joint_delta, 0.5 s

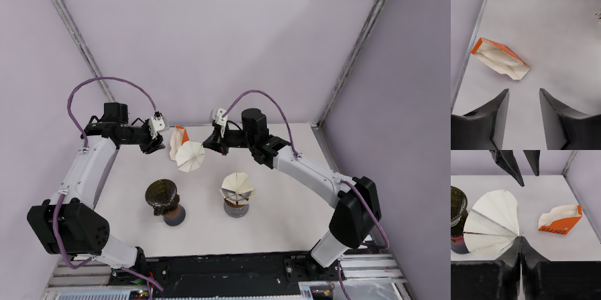R joints 36 95 83 -1 -40 -17, 334 70 310, 22 96 -16, 97 -19 15, 0. L joints 2 90 90 -51 39 65, 395 244 262, 53 -61 -59, -85 -38 -37, 39. Camera -118 1 808, 65 0 -76, -2 -100 -1

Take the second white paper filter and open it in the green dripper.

R613464519459700739500 L604486449603532318501
